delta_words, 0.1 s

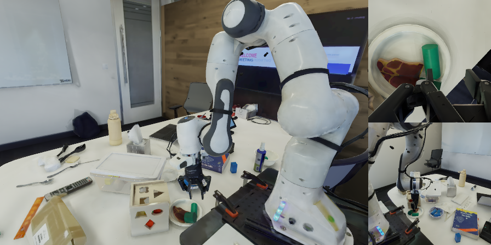R 73 566 636, 17 98 -7, 96 -18 -21, 46. Camera 659, 1 34 94, 100 -3 0

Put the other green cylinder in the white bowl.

R left 16 down 11 away 10 tipaway 1 open 1
